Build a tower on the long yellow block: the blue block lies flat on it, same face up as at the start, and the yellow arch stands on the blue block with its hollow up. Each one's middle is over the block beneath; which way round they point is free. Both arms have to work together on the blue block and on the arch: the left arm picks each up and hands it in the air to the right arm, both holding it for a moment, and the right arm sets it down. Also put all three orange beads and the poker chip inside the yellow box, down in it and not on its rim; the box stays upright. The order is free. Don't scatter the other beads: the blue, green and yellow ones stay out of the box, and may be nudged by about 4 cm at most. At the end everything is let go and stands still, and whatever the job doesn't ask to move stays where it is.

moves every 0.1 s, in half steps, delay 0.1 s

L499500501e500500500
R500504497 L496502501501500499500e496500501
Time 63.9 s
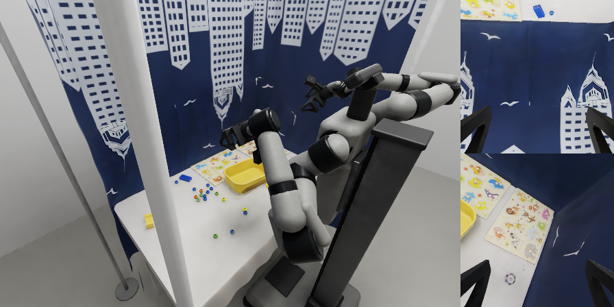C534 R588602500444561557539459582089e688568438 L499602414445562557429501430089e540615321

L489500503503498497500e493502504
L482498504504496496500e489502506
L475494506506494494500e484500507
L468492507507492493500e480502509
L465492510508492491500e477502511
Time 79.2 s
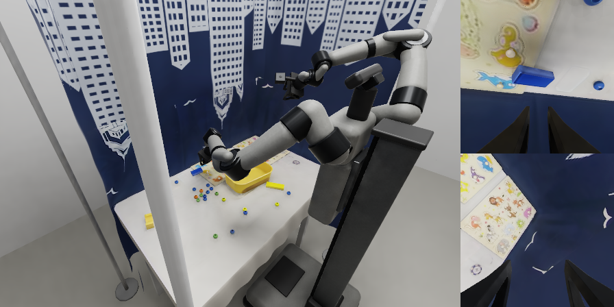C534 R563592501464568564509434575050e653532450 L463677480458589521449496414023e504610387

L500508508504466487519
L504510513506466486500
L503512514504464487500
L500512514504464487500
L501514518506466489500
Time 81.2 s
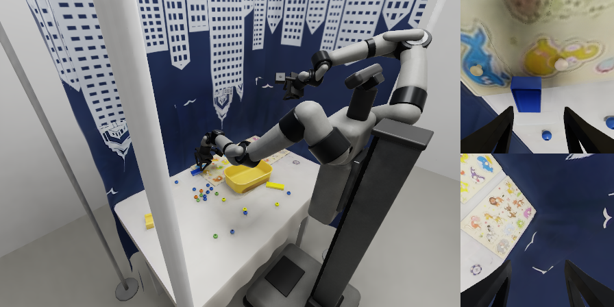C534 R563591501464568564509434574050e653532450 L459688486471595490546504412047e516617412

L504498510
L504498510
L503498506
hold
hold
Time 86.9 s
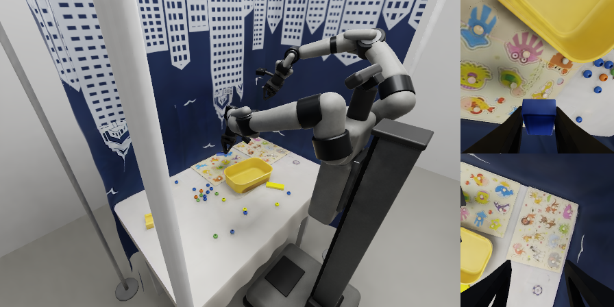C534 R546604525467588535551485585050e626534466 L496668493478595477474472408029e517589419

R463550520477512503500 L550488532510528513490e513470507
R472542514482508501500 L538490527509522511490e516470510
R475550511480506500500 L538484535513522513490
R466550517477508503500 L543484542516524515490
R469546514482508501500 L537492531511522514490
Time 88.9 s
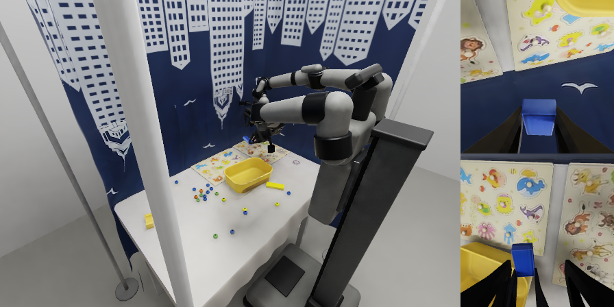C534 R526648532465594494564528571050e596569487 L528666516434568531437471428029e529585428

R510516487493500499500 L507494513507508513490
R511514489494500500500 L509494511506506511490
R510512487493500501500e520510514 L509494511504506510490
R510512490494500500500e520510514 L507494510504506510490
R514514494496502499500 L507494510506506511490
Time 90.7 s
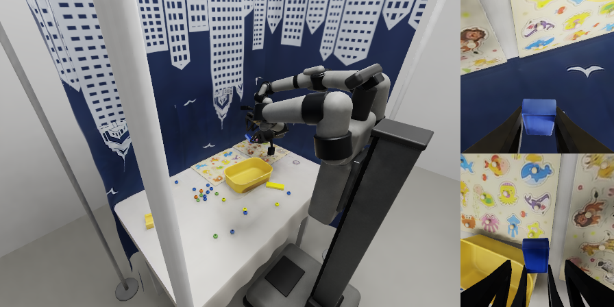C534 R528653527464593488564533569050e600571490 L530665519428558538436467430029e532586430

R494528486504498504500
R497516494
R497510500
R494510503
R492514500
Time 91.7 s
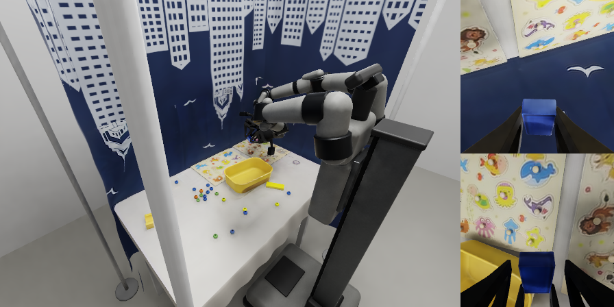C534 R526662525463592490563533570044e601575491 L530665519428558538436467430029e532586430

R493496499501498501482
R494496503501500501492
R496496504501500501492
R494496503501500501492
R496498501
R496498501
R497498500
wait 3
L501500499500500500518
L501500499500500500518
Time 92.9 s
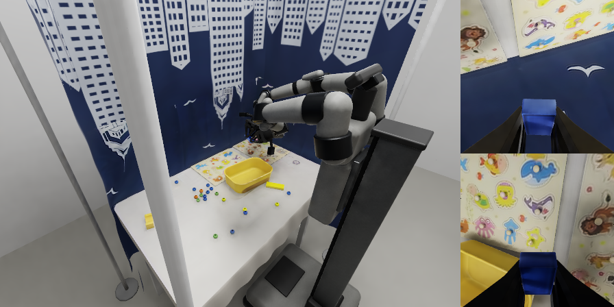C534 R525662525463592490562533571029e601576491 L530665519428558539436468430030e532586430

L501500499500500500514
hold
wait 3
R499496504501490493490 L517496489
R497492508506482486490 L535490476501498499500
R492484503504480487490 L532502453506490489500
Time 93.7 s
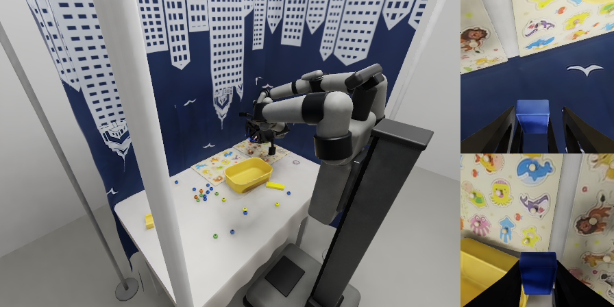C534 R526662526467594490561529574029e599576491 L533664518428558539436468430045e531586429

R494484489503480489490 L508518435511482480500
R497488489500484492490 L486526435508482483500
R504494484501486493490 L463524444507482484500
R510498479501486493490 L450516451508482483500e466490463
R515502473501486490490 L439516448510482482500e462488456
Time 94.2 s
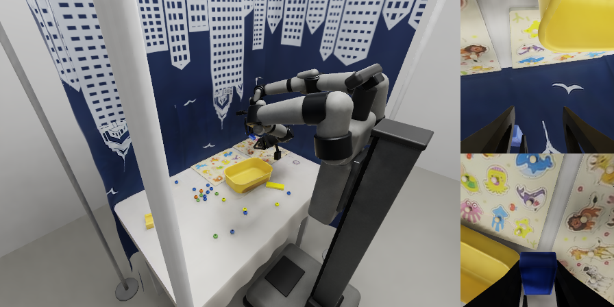C534 R527659526477597489552522583029e593574488 L534667505432564536441482421045e524586424

R513502484500492492490 L452510463507488490500
R517504486501490493490 L453508468507486490500
R520506477503486492490 L452510463510486484500
R521506470501484490490 L439512454511482480500
R513502484500490494490 L450510465506484489500
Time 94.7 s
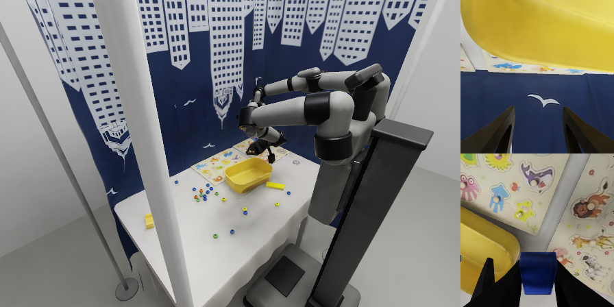C534 R531660520485598488545517588029e595572488 L522669495435568534449495414045e517584414

R517504486500490494490 L457510469506484489500
R523508477500486492490 L457510466510484484500
R524510470501484490490 L438512455513480482500
R522508469500482492490 L428514448511476483500
R525508472500482492490 L433512451513476482500
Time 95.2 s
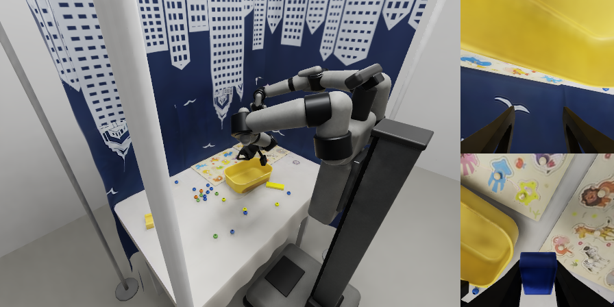C534 R535661515492599488535513593029e596570488 L509670486439573531462507408045e510585403

R524508476500484492490 L446512458511480483500
R524510470500484492490 L442512456511478483500
R524510467500482492490 L440512452513476482500
R522510472500484492490 L446510455513478484500
R521508473501482493490 L445512454511478486500
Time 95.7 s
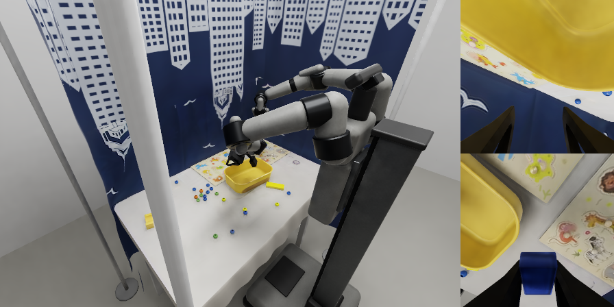C534 R540663508501599489522510597029e598569488 L495672476444578529481521404045e506586390

R525510469500480492490 L445512454514476483500
R521510470497484494490 L450508459511478486500
R521510473499484496490 L449510452511476486500
R527512470500480494490 L450512454514476483500e494516446
R520510472500482494490 L455510461511478486500
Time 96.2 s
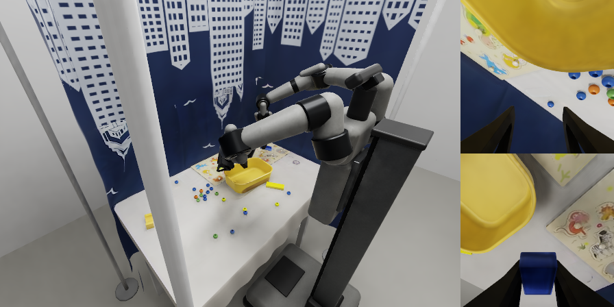C534 R546666501509599491507509599029e600567488 L483673467449581528502533406045e504587379

R515510470500482497490 L453516451508476486500
R518512467500478497490 L455516449514476483500
R518510470499482496490 L460510461511480489500
R520510472500482497490 L453510454510478487500
R521510467501478499490 L456510456514474483500
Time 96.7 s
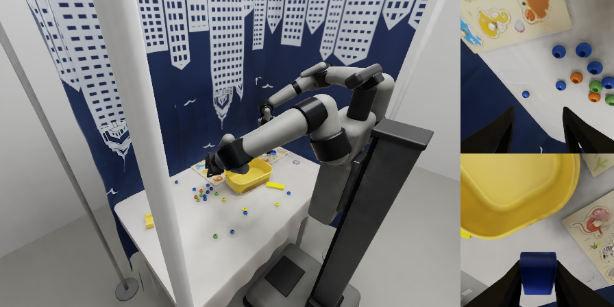C534 R551668494514599493491508599029e601566487 L472675457453584527523541412045e503589368

R517510472500484497490 L460508461511478489500
R514510474500484497490 L460510455511478489500
R520512472503478497490 L457512452515474484500
R517510472501482499490 L463510461510480490500
R514510472501482499490 L462510456508478489500
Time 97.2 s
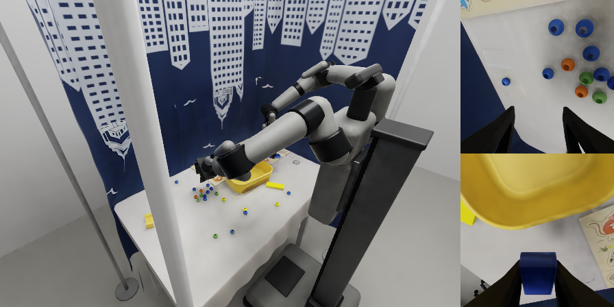C534 R556671486518598496475508596029e602564487 L462675448457586528544547424045e504589362

R515512473503476500490 L459512456514472483500
R522516457501470499490 L446510444518466482500
R521516456503470500490 L440512432517464483500
R515514462504472501490 L449514435515466482500
R515514459503472500490 L452514441515466482500
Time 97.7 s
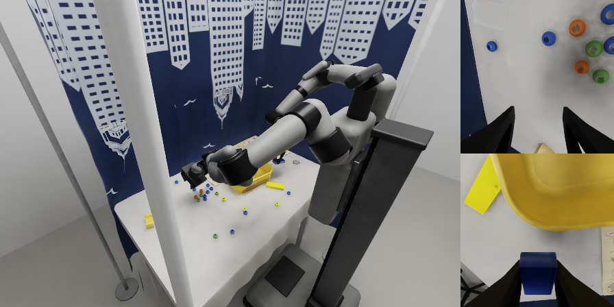C534 R561674478519598502456506590029e602563486 L451677437463588530568547444045e504589356

R515514459504470499490 L450510442517466483500
R514514458504470499490 L450510442517466483500
R510514456504470501490 L452514441514464483500
R508516458504470501490 L452512441514464483500
R507516456503470500490 L454512444515466482500
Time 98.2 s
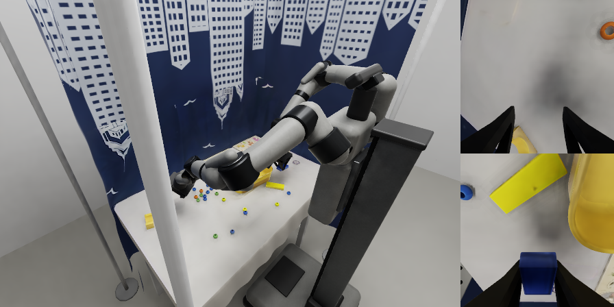C534 R565677469518598511436503577029e598564484 L440679425468589532587541473045e505590352

R504514453504472499490 L454510444515466482500
R498514453506472500490 L456512442515466482500
R496514453504470499490 L459514445515466482500
R486514460506470497490 L460516444514466480500
R476510468506472497490e460520480 L463516449514468480500
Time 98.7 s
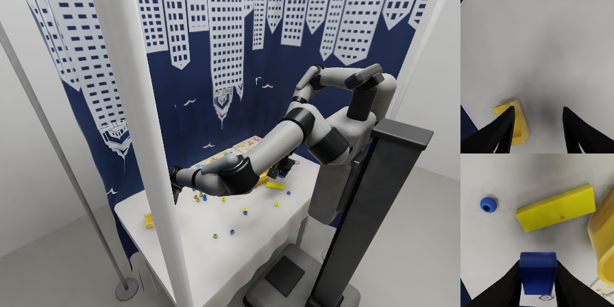C534 R564680459514597519419500559029e591567481 L428681411472589535596528505045e505592352

R483508477503482497490e476516490 L480512475510480487500
R484506487503486497490 L486514483508484489500
R480506492503484497490 L484512485510482487500
R479506490503484497490 L480514475510480487500
R484504493501490499490 L489512480507484490500
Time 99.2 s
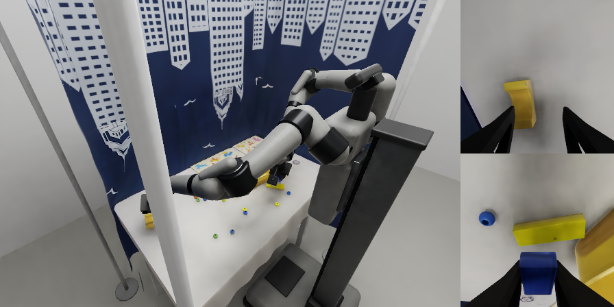C534 R559682455512596524411500545029e584569477 L422683404475589538596516524045e504595353

R493512496501492499490 L493514490506486491500
R496516496501492499490 L496514496506488491500
R496518496501492499490 L497512497506488491500
R497518492500494497490 L497512492506488491500
R499518493500494497490 L496512493506488491500
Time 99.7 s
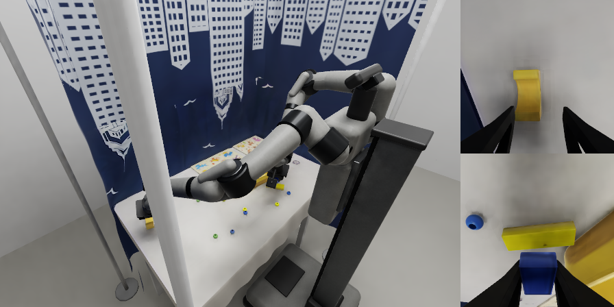C534 R556684455510596528408498539029e581570475 L420684401477589539593509535045e503597355

R497518494500494497490 L496514493506488491500
R499514493e497520506 L500512497504492493500
R501508493e501516507 L503508500503496497500
R506504494 L501504501
hold
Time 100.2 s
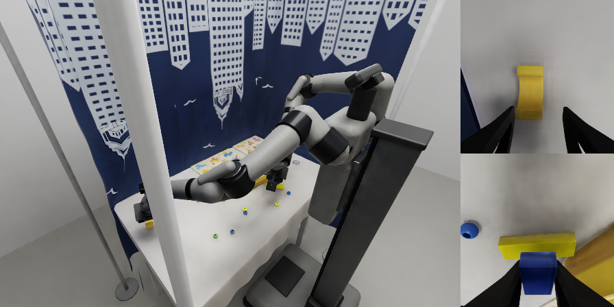C534 R555687455510595529407499536029e580574475 L419686400478589539592504540045e503599356

hold
hold
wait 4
R499510501 L489512494501498499500
R500520503 L479520490501496499500
R499518501 L489520492
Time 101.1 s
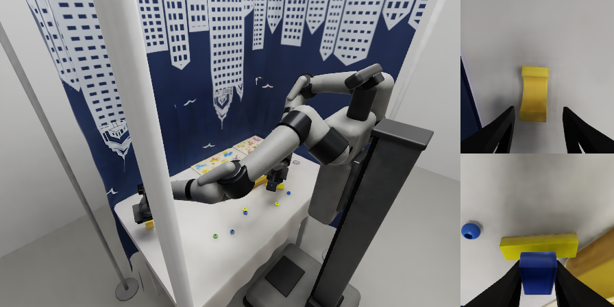C534 R556688455511595528407500537029e580574475 L417687399477589540590504543045e503600357

R501514499 L501524504
R497512497 L503524506
R499512499 L501526501499500499500
R497508500 L504520499
R499508499e506516508 L504514501
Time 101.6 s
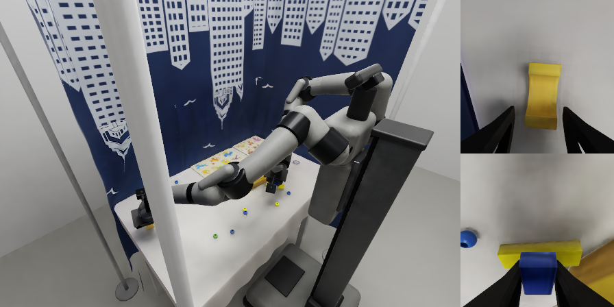C534 R556690455512595528407501537029e579577475 L416692398477589540590503544045e503605361

R499510499e506518511 L501512501
R501510499 L500514497
R501508499 L503514497
R499506501 L504512501
R499506501 L503510500
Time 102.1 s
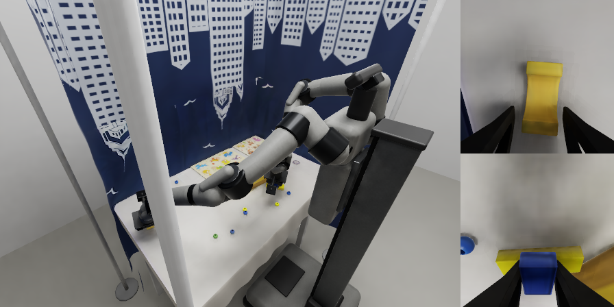C534 R556692455511595528407500536029e580580476 L416695398477589539590503544045e503607363

R499506501 L503508500
R499504499500498500534 L501506499500502500475
R499502499500496500534 L501504499500502500475
R499502499500496500525e504506504 L501502499499502499486
R501502499500498500506e506508506 L503502497499502499490
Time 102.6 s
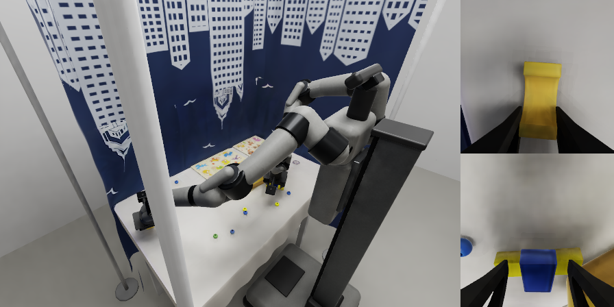C534 R555693455511595528407500536058e580580477 L416696399477589540590503544031e503607363

R503502500 L503502497497502500490
L501502499499500501490
hold
hold
hold
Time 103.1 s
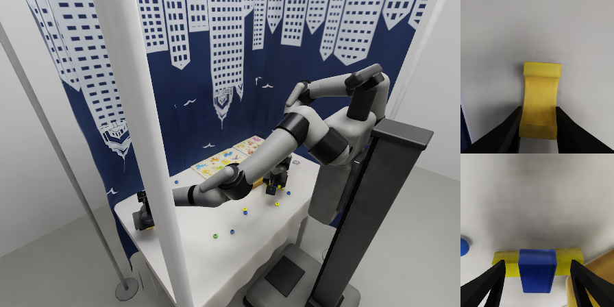C534 R556693455511595528407500536061e580581477 L416696399477589540590504543031e503607363

hold
hold
hold
hold
R501486499 L503482500497504500490
R500472500 L504462504496508501490
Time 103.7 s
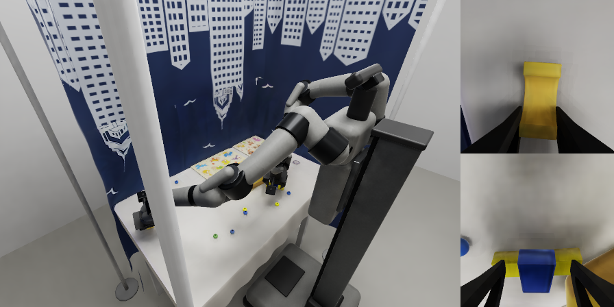C534 R556693455511595528407500536061e580581477 L416696399478589540590504543031e503607363

R497464503504496504500 L507454516492520506490
R494464506507494507500 L503448525487530513490
R492470497507492510500 L507450538483536514490
R482476496507492510500 L513454544485538513490
R477482492507490510500 L516458547486538511490
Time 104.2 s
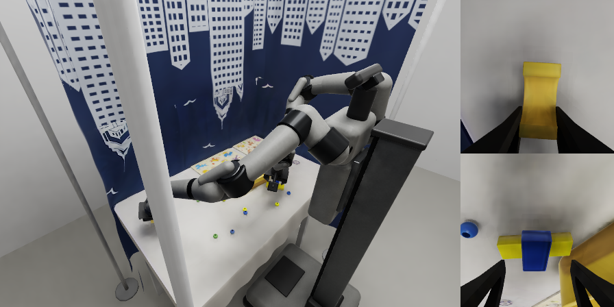C534 R555685454505595531405495531061e581576477 L422690403482593533597511521030e503600359

R474482489510490510500 L517460545486538511490
R469482480509488511489 L517460545486538511490
R472486480507488510489 L519460547486538511490
R472488480507488510494 L517460548486538511490
R467488482507490510500 L517460548487538510490
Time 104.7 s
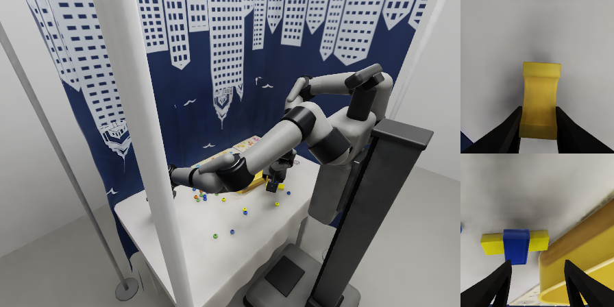C534 R549681452496593537404486523049e578576474 L429685413485595526597519487030e503595358

R467488482507490510500e477494472 L519462549487538510490
R467488485509490508500e476492470 L521464552487538510490
R463486489510490510500 L521464552487540510490
R462488490510490510500 L523464556489540509490
R462488493511490511500 L521464558489540509490
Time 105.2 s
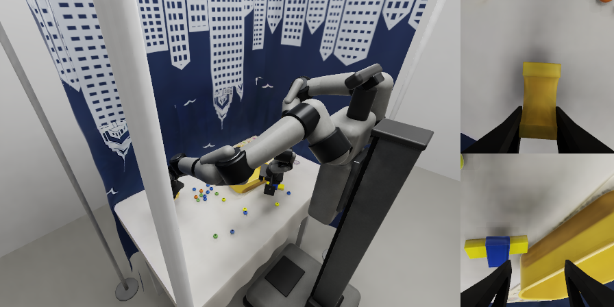C534 R542679447487590542403479515050e574575469 L435680422486597518586521454030e503591360

R460486492510490513500 L523464556486540509490
R460484492510490513500e483488472 L523464556486540509490
R459486493509490511500e483486469 L524464558489540509490
R459484496510490510500 L523466556487540510490
R463486500510490510500 L523466554486538509490
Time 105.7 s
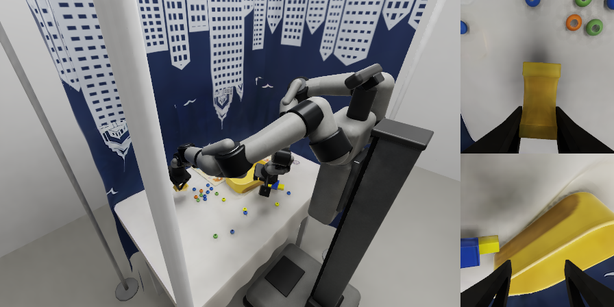C534 R533675445476585547405470506050e570574464 L442675433485598510564517425030e502588364

R465486502511490511500 L526466556486540509490
R465486502511492511500 L523464556487540510490
R462484504513492510500 L524464555486540509490
R460482503511492511500 L523466554486538509490
R460482506511492511500 L523464554484538510490
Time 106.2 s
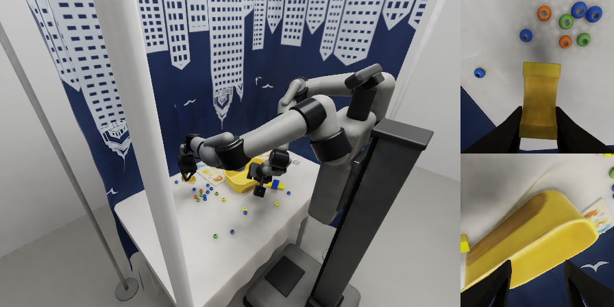C534 R525672445467579551407463497050e568573459 L450670444483598502535508407030e502587370

R463484509511492511500 L520466551484538510490
R462482510511492511500 L521466549483538509490e497502534
R463480509511492511500 L520466551483536509490e499504538
R460480509511492511500 L521466552483536509490
R460482509511492511500 L524470549482536510490
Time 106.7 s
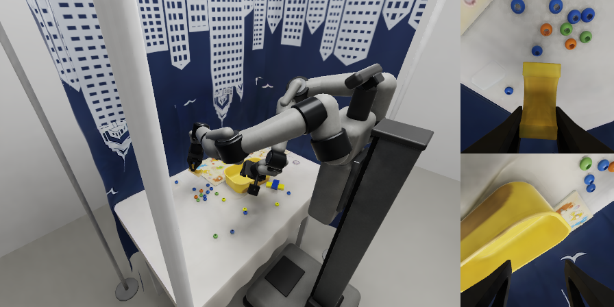C534 R516668447458572555411456489050e566572456 L457665454477597494503494400030e501587378

R460480511513494513500 L524468549482536510490
R463480511511494511500 L523466551480536509490
R460480511510494513500 L524466549480536509490
R460480514510494513500 L527466549480536509490
R462482516511492514500 L529468548480536509490
